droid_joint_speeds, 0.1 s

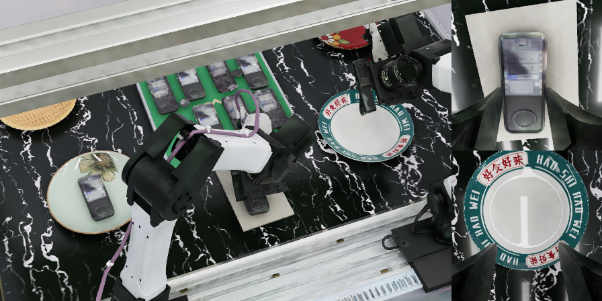R joints 7 66 45 -35 3 5, 268 -278 118, 56 0 -83, 1 -100 0, 64. L joints -65 106 61 -29 -30 -55, 210 12 26, 56 -2 -83, -8 -100 -3, 47. Camera -522 323 1198, 57 -20 -80, -33 -94 0

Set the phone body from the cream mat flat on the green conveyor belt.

[0.00, 0.00, 0.00, 0.00, 0.00, 0.00, 0.27, 0.45, -0.21, 0.25, -0.24, 0.16, 0.42, 0.99]
